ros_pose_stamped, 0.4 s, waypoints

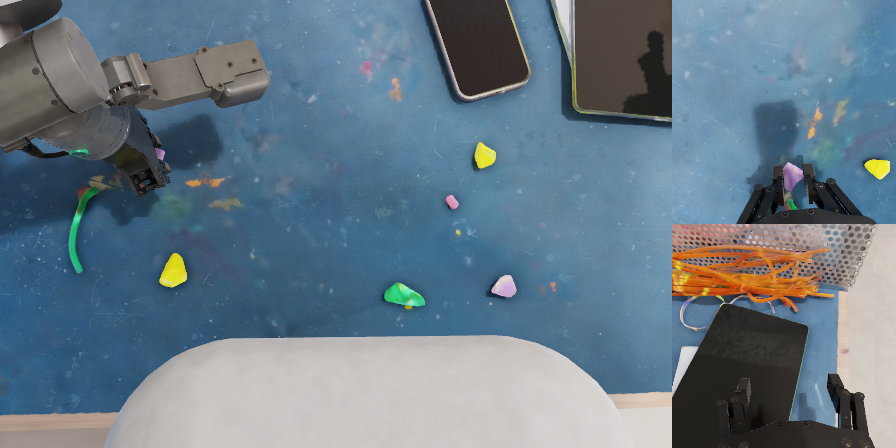R 474 -324 112, 79 23 -57, 27 -96 -1, 72. L 308 213 47, 4 -8 -100, -92 -40 0, 19. Camera 125 10 858, 15 5 -99, 2 -100 -4
right_pose: {position: {x: 0.4742, y: -0.3238, z: 0.1122}, orientation: {x: -0.878, y: -0.116, z: -0.459, w: 0.069}}
right_gripper: {position: 0.0724}
left_pose: {position: {x: 0.3083, y: 0.2135, z: 0.0468}, orientation: {x: 0.836, y: -0.547, z: 0.037, w: 0.022}}
left_gripper: {position: 0.0187}

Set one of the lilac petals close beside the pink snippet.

left_pose: {position: {x: 0.3233, y: 0.0884, z: 0.0469}, orientation: {x: 0.750, y: -0.661, z: 0.033, w: 0.017}}
left_gripper: {position: 0.0128}
